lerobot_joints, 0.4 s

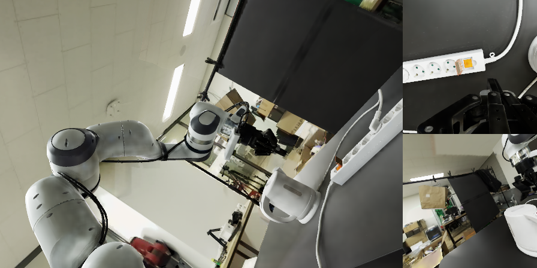R joints 12 19 -12 -115 1 134 4, 603 -1 212, -1 -6 -100, 7 100 -6, 0. Camera -61 -564 337, 69 71 17, 46 -24 -85
{"j1.pos": 12.1, "j2.pos": 19.3, "j3.pos": -11.7, "j4.pos": -114.7, "j5.pos": 1.1, "j6.pos": 134.2, "j7.pos": 4.1, "grip.pos": 0}

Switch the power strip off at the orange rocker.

{"j1.pos": 3.9, "j2.pos": 42.6, "j3.pos": -7.8, "j4.pos": -90.3, "j5.pos": 3.7, "j6.pos": 119.9, "j7.pos": -11.8, "grip.pos": 0}
